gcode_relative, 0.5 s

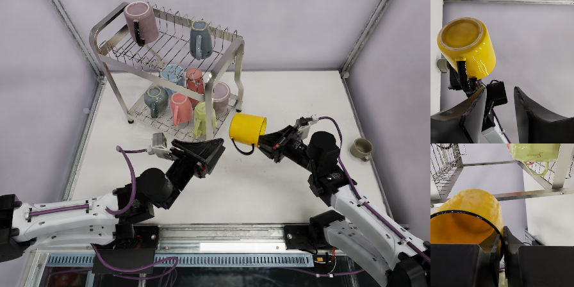R 244 -105 226, 68 71 -15, -10 -11 -99, 4. L 173 7 316, 83 -55 7, -5 6 100, 35. Camera -126 2 848, 50 2 -87, 0 -100 -2

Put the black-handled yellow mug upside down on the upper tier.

T1 G91 G1 X-1.5 Y2.0 Z8.6 A1.0 B-1.6 C0.6 S0.0
T2 G91 G1 X-0.2 Y0.2 Z-0.2 A0.0 B0.0 C0.0 S35.7
